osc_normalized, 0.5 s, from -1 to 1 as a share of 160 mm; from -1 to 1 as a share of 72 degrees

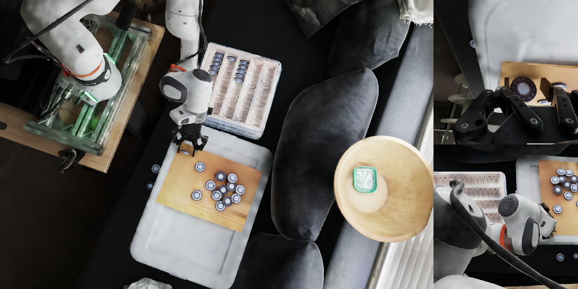R 348 -105 -158, 2 -65 -76, 100 8 -4, 54. Camera 553 -318 1200, -7 20 -98, 94 34 0

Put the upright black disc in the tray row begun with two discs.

[-0.008, 0.026, 0.203, 0.000, 0.000, 0.000, -0.25]
